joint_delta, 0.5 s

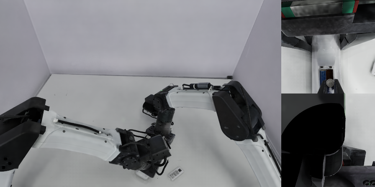R joints 45 136 104 -68 -25 73, 240 -62 15, -42 19 -89, 50 87 -5, 50. L joints -75 118 80 -28 -21 -40, 182 -35 43, 43 -26 -86, -52 -85 -1, 9. Camera -165 1 671, 76 0 -66, 1 -100 2

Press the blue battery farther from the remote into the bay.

R497499496503501496490 L501502503487508500515
